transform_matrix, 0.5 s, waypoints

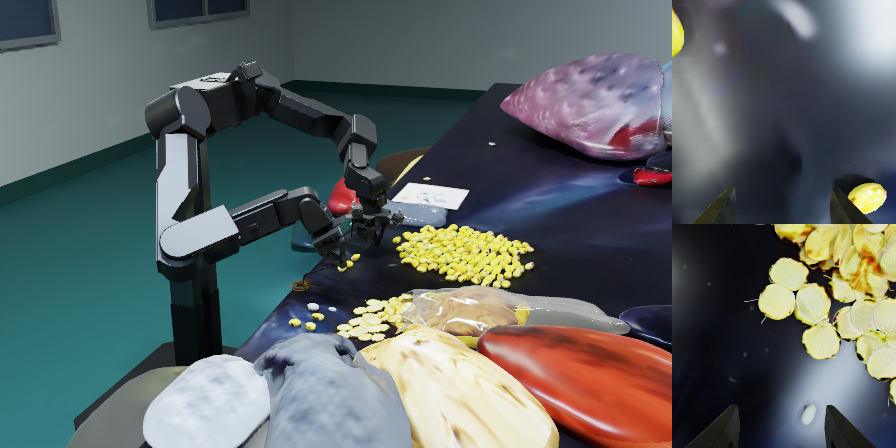R 419 -182 123, 43 20 -88, 43 -90 0, 39. L 397 138 46, 4 -2 -100, -34 -94 1, 43. Camera 951 -1663 790, -32 88 -34, 94 35 0
right matrix: 0.791 0.433 0.431 0.419 0.382 -0.901 0.204 -0.182 0.477 0.003 -0.879 0.123; gripper: 0.039
left matrix: 0.939 -0.343 0.043 0.397 -0.342 -0.939 -0.022 0.138 0.048 0.006 -0.999 0.046; gripper: 0.043

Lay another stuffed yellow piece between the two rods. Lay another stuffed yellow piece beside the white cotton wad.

right matrix: 0.811 0.434 0.393 0.474 0.392 -0.901 0.187 0.012 0.436 0.002 -0.900 0.094; gripper: 0.040
left matrix: 0.985 -0.156 -0.067 0.445 -0.156 -0.988 0.017 0.226 -0.069 -0.006 -0.998 0.050; gripper: 0.044
